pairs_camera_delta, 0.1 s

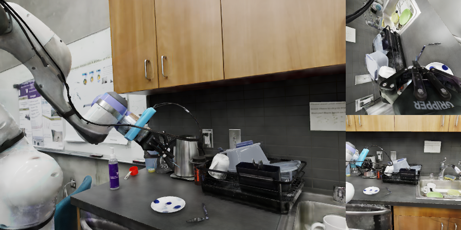R -8 155 776, 80 60 0, -56 74 -36, 4. Camera 387, -5 -100 -2

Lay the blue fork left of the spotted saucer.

position x=-22 y=+15 z=+12 rotation rx=+4.6 ry=+3.2 rz=-2.0 grip=-3
